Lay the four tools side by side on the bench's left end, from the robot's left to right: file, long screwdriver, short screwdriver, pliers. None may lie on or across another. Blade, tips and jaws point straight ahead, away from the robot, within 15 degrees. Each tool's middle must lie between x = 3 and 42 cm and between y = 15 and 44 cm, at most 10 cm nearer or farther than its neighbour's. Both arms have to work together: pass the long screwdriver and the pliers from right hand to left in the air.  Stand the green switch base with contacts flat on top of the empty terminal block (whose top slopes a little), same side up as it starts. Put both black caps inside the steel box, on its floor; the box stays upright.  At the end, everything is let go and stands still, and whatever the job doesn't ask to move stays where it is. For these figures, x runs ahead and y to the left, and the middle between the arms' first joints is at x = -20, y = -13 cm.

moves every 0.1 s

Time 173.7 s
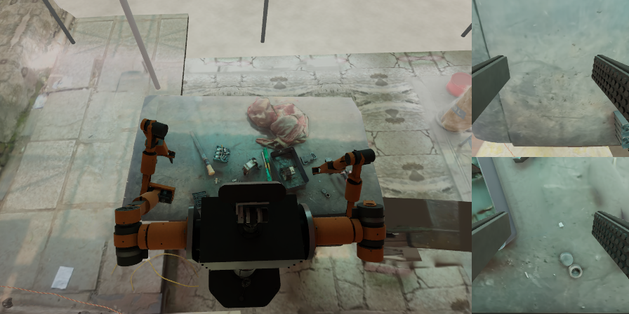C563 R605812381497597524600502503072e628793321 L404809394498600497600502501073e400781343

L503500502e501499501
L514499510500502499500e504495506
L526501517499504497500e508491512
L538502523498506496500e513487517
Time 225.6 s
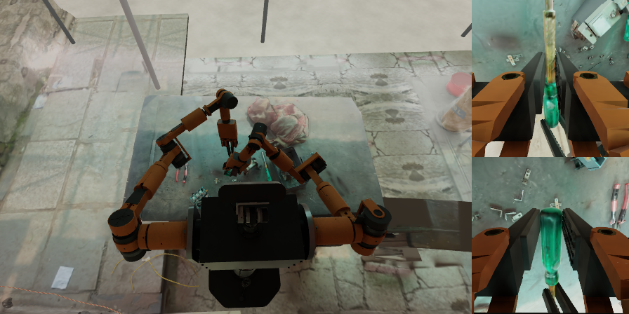C563 R486794373467594506407466517021e570767359 L491795398510593464597484484009e428729376

L500500500500501500492
L500500500500501499493
L500500500500501499493
hold
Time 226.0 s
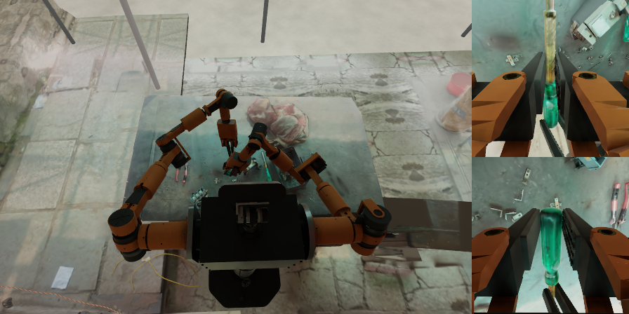C563 R486794373467594506407466517021e570767359 L491795398510593464597483484008e428729376

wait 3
R500500500500500500525
R500500500500500500525
R500500500500501500523
R500500500500501500507
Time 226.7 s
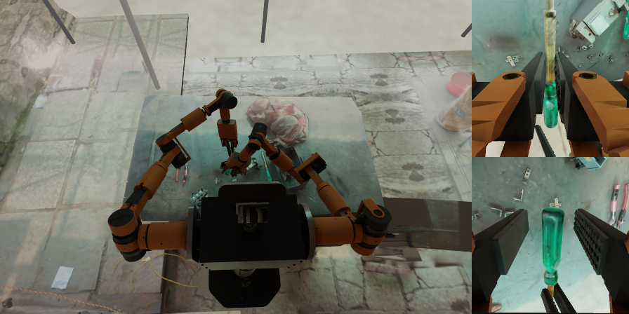C563 R486794373467594506407466516044e570767359 L491795398510593463597482482008e428729376

hold
hold
hold
R504487499
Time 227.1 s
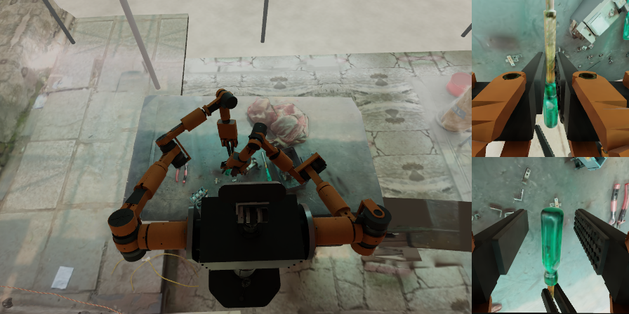C563 R486794373467594506407466516044e570767359 L491795398510593463597483483008e428729376

R509474498
R510470498
R509472498
R505484499e493495500
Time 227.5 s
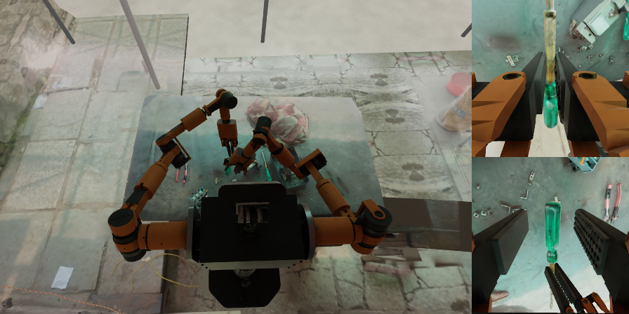C563 R490782372467594506407466517044e568762362 L491795398510593463597483483008e428729376

R501496500e495501497
hold
hold
hold
L489505505e494504500
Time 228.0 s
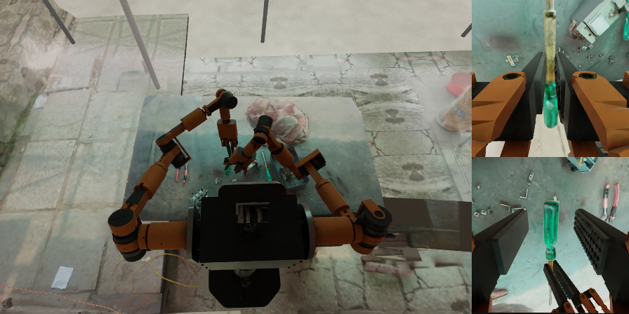C563 R490781372467594506407466517044e567762362 L490795398510593464597483483008e426730376

L460517519500497500493e475516499
L421532531501494502493e452530496
L384544534501492504493e434539490
L358549526500490506493e424541481
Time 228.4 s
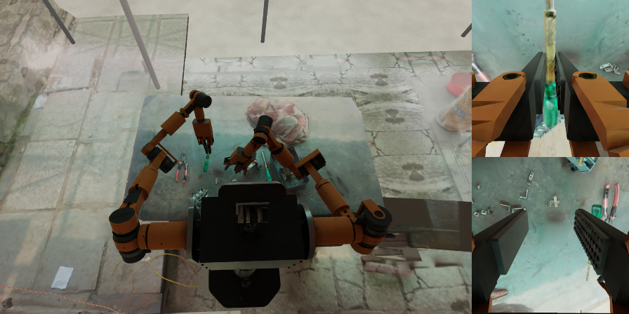C563 R490781372467594506407466517044e567762362 L461807408510593465598485488008e410740374

L345546512500489509493e422537473
L351536497500490510493e430530469
L375524488500492510493e444521471
L422513488499495507493e466511481
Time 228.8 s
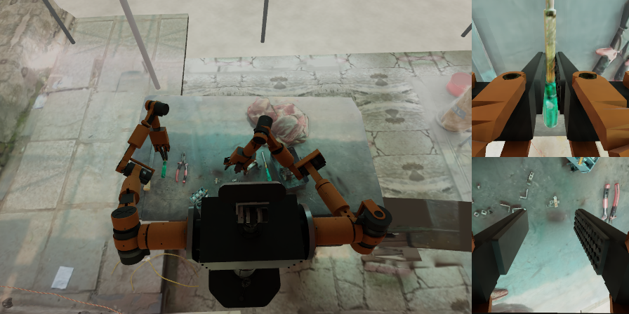C563 R490781372467594506407466517044e567762362 L397822406501594465600500503008e381753361

L471504495499498502493e488503493
L495500499
hold
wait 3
L500507500
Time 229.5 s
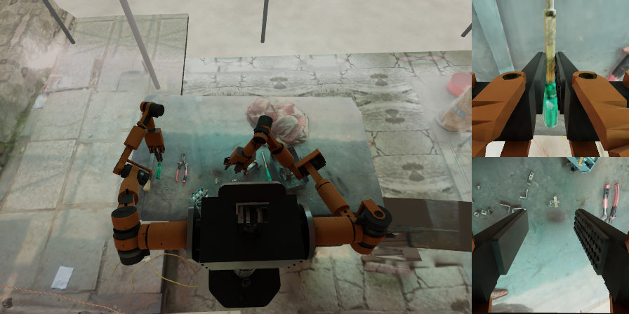C563 R490781372467594506407466517044e567762362 L393823405501594465600501504008e379753359

L500512501
L500514500
L500514500
L500511499
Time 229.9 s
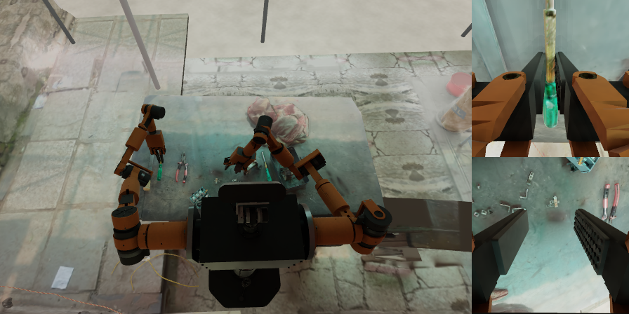C563 R490781372467594506407466517044e567762362 L393828405501594465600500504008e380754359

L500506500
L500505500
L500503500500500500525
L500501500500500500525
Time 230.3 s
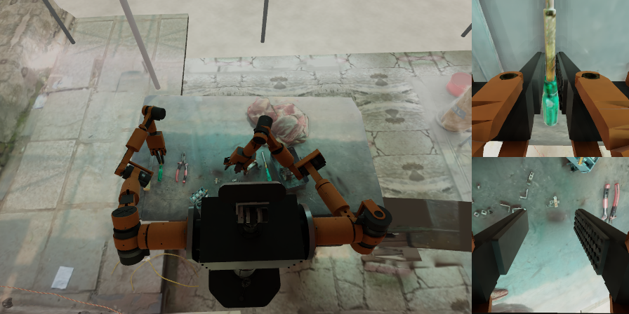C563 R490781372467594506407466517044e567762362 L393830405501594465600500504019e380755358

L500500500501500500522
L500500500500500500506
hold
hold
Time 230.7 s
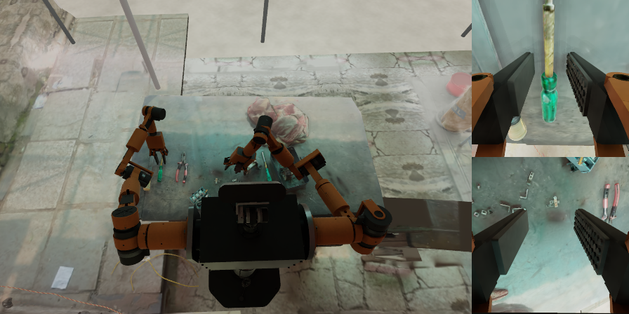C563 R490781372467594506407466517044e567762362 L393831405501593464600500504031e380755358

hold
L500489500
L500479500
L500467500501500500509
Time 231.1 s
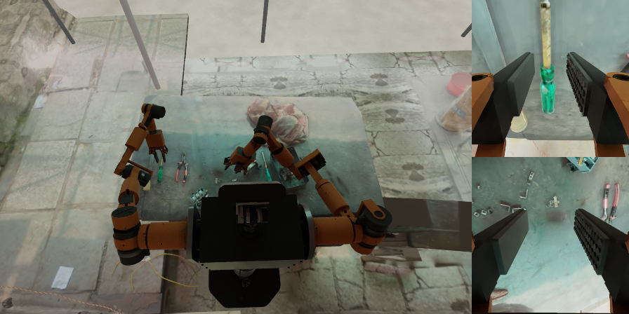C563 R490781372467594506407466517044e567762362 L393824405501594465600500503032e379753359

L500458500501500500509
L499455501500500500507
L500455501
L500465501
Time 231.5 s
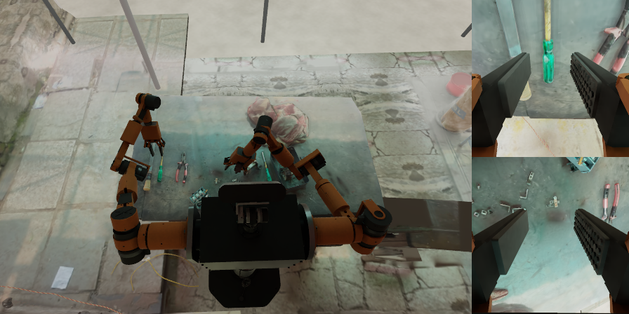C563 R490781372467594506407466517044e567762362 L393808405501594465600500504039e377748361

L500475501
L500487500
L500496500
hold
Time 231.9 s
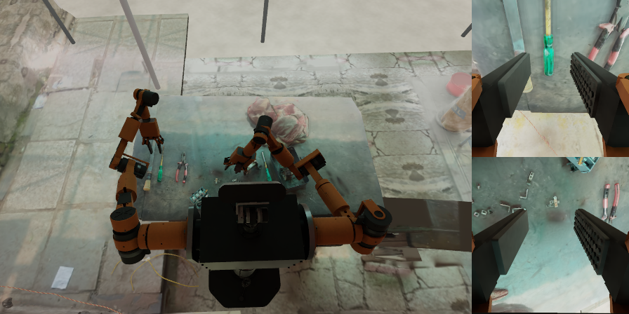C563 R490781372467594506407466517044e568762362 L393802405501594466600500504039e377745362

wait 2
R506505503500499499500e505501501
R522521511502495495500e520505504
R542540518503491490500e537510506
R560554521502488486500e551512506
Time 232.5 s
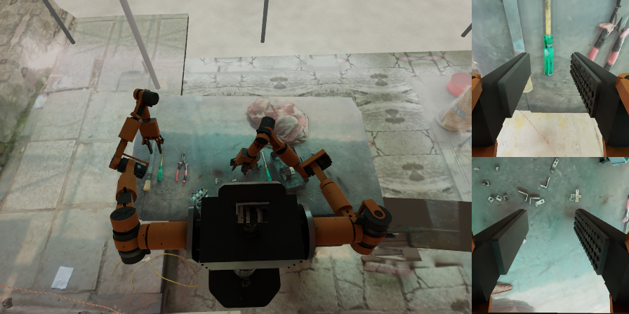C563 R502793377476597507403475505044e578764363 L393802405501594466600500504039e377745362

R574561519501486484500e560512504
R580561514499486484500e563511500
R578556508496488486500e558509496
R564544502496490489500e547506494
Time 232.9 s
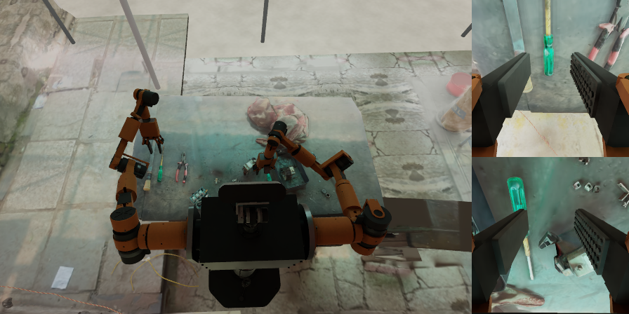C563 R530814383494600503401495486044e599769364 L393802405501594466600500504039e377745362

R541526499497494493500e529503495
R517510499499498497500e511501498
R503502500
hold
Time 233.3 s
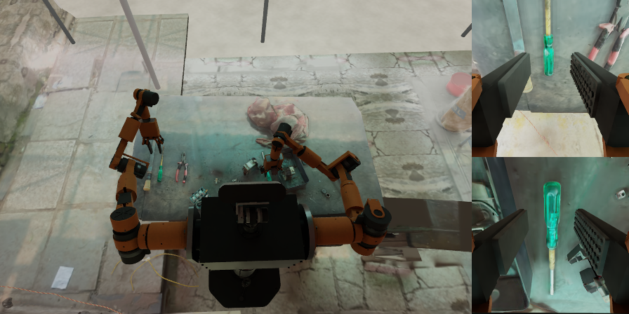C563 R541821383501600500402501482044e607770363 L393802405501594466600500504039e377745362

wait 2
R500506498500500500496
R500511496
R500514496
R500514496e495516486
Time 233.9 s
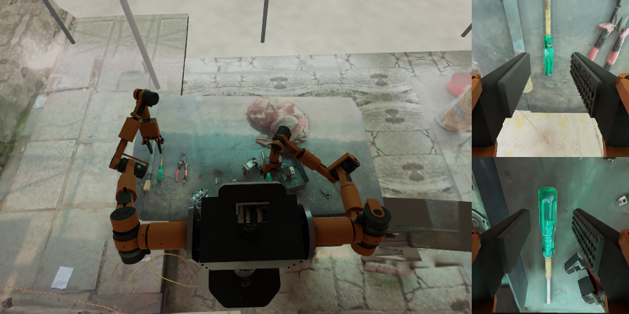C563 R540825382500600501402501481040e607772361 L393802405501594466600500504039e377745362

R500514497e493517485
R499514498
R499510500
R500506500
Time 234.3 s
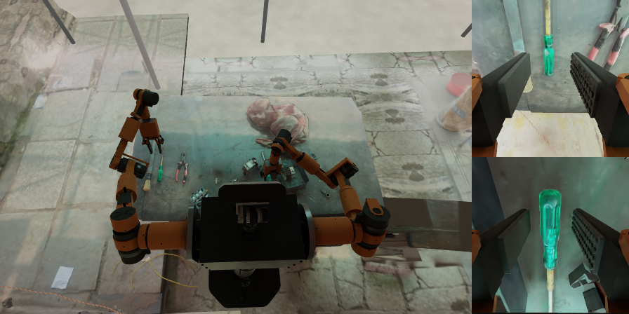C563 R541830381501600500402501482040e607776357 L393802405501594466600500504039e377745362

R500504500
R500503500500500500460e496507494
R500501500500500500460e496506494
R500500499499500500473
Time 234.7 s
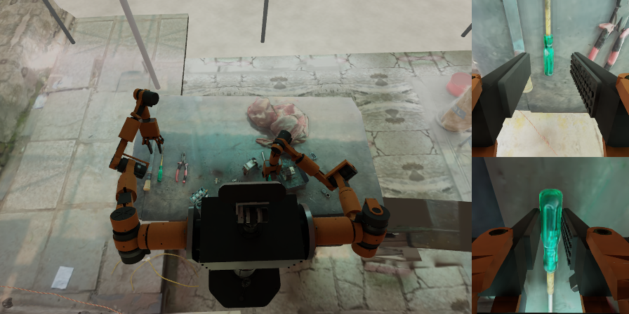C563 R541831381501600501402501481018e606778356 L393802405501594466600500504039e377745362

R500500500500500500483
R500500500500500500483
R500500500500500500483
R500486500
R500471500
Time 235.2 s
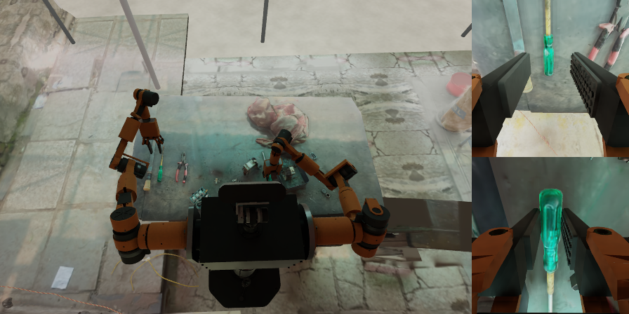C563 R541828381501600500402501482018e605777357 L393802405501594466600500504039e377745362

R500456501
R500448501
R499456501e481489510
R499467501e481494505
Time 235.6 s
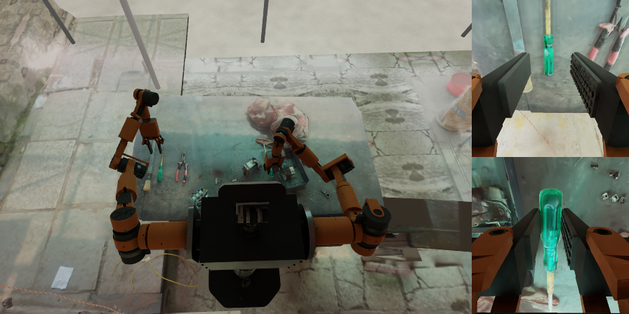C563 R541809381501600500402501482018e600771362 L393802405501594466600500504039e377745362

R499483499
R499496499
hold
hold
R472500499499499506490e487503497
